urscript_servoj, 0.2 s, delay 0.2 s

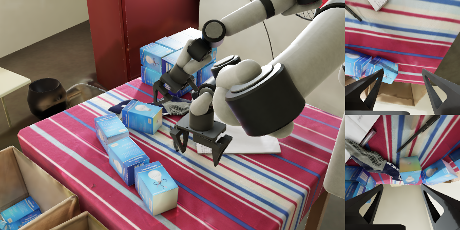R joints -67 20 -78 -78 -62 -19 -47, 545 1 119, 50 5 -86, -4 100 3, 89. L joints -54 74 -75 -141 -7 57 -58, 301 193 132, -2 1 -100, -100 -2 2, 89. Camera -67 836 755, 47 -68 -56, -82 -57 0
servoj([-1.1657, 0.3470, -1.3696, -1.3605, -1.0898, -0.3269, -0.8284]) # right
rq_move(2) # right
servoj([-0.9355, 1.2953, -1.3023, -2.4525, -0.1166, 0.9962, -1.0105]) # left
rq_move(2) # left

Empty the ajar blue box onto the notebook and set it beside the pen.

servoj([-1.1656, 0.2787, -1.3531, -1.2624, -1.1741, -0.4020, -0.7509]) # right
